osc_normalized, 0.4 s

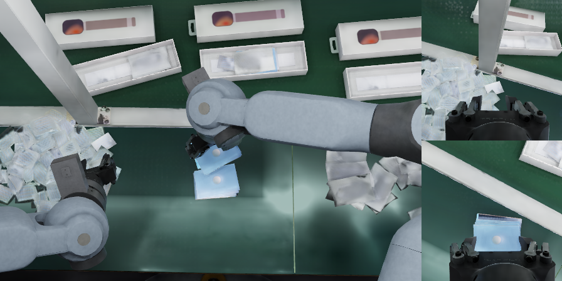R 409 -6 64, 0 0 -100, 47 -88 0, 73. L 371 229 105, 52 9 -85, 27 -96 6, 42. Camera 148 -2 1265, 22 0 -97, 2 -100 0

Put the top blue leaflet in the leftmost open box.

[-0.018, -0.008, -0.025, -0.003, -0.006, 0.001, -0.39, 0.000, 0.000, 0.000, 0.000, 0.000, 0.000, 0.19]
